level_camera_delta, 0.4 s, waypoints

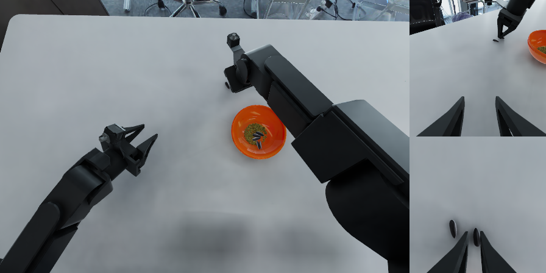R 98 533 284, -10 97 24, 91 0 40, 15. L -143 452 105, 52 47 72, 81 0 -59, 39. Camera 552, 0 98 21, 100 0 0

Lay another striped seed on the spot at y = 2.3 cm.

R502490501500501499501 L500500500500500500501
